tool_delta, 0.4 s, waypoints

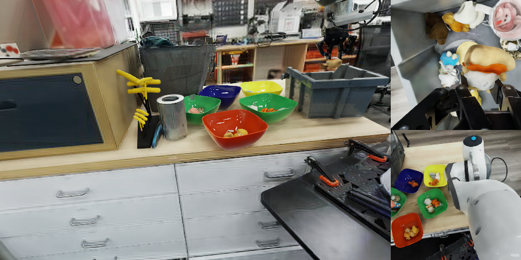R 572 183 874, 17 99 -3, -95 17 26, 32. Camera 398, -3 47 88, 100 7 0

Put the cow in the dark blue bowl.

R499507484499498496468
